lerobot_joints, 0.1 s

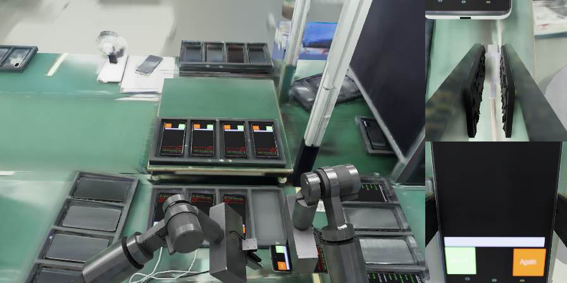R joints 138 -101 -101 -81 -5 130 101, 449 -191 58, 2 -9 -100, -100 -1 -1, 74. L joints -116 -103 149 -94 -30 83 21, 426 -88 74, 2 -60 -80, -100 0 -3, 9. Camera 23 47 914, 71 -2 -71, 0 -100 3
{"right_j1.pos": 137.8, "right_j2.pos": -100.7, "right_j3.pos": -101.0, "right_j4.pos": -80.6, "right_j5.pos": -5.3, "right_j6.pos": 129.7, "right_j7.pos": 101.4, "right_grip.pos": 78, "left_j1.pos": -115.7, "left_j2.pos": -102.7, "left_j3.pos": 148.9, "left_j4.pos": -94.5, "left_j5.pos": -30.2, "left_j6.pos": 82.7, "left_j7.pos": 21.1, "left_grip.pos": 10}

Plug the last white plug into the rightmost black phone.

{"right_j1.pos": 137.6, "right_j2.pos": -100.6, "right_j3.pos": -100.9, "right_j4.pos": -80.9, "right_j5.pos": -5.1, "right_j6.pos": 129.6, "right_j7.pos": 101.1, "right_grip.pos": 66, "left_j1.pos": -119.0, "left_j2.pos": -102.8, "left_j3.pos": 146.7, "left_j4.pos": -93.0, "left_j5.pos": -32.9, "left_j6.pos": 83.3, "left_j7.pos": 22.4, "left_grip.pos": 0}
